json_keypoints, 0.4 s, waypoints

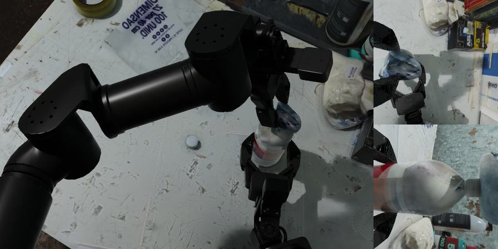R 591 0 88, 93 29 -21, 30 -95 1, 77. L 579 5 248, 3 -42 -91, -100 -7 0, 43. Camera 169 13 1113, 33 16 -93, 44 -90 0
{"right": {"points": [479.1, -35.4, 113.0, 576.3, 45.9, 87.1, 605.6, -46.5, 88.2]}, "left": {"points": [575.5, 55.0, 357.1, 547.7, 2.8, 248.1, 610.4, 7.1, 248.1]}}

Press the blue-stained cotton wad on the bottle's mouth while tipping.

{"right": {"points": [478.2, -35.1, 111.1, 581.1, 27.7, 85.5, 598.5, -25.8, 85.9]}, "left": {"points": [570.2, 79.7, 372.9, 563.8, 28.5, 264.1, 583.7, 29.8, 264.1]}}
